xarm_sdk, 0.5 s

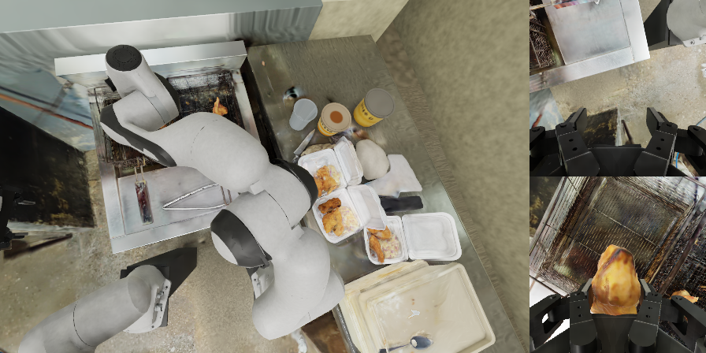R 588 214 197, 10 19 -98, 67 -74 -7, 48. L 236 428 326, 0 0 -100, -100 4 0, 66. Camera 186 -65 965, 22 -16 -96, -5 -99 15
right.set_servo_cartesian([588.0, 213.7, 197.4, -175.8, -11.6, 41.1])
right.set_gripper_position(481)
left.set_servo_cartesian([236.4, 428.3, 326.2, 179.9, -0.3, -92.2])
left.set_gripper_position(664)

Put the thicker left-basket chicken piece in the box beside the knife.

right.set_servo_cartesian([540.9, 55.7, 205.2, -177.5, -9.3, 54.3])
right.set_gripper_position(480)
left.set_servo_cartesian([236.5, 428.3, 326.3, 179.9, -0.3, -92.2])
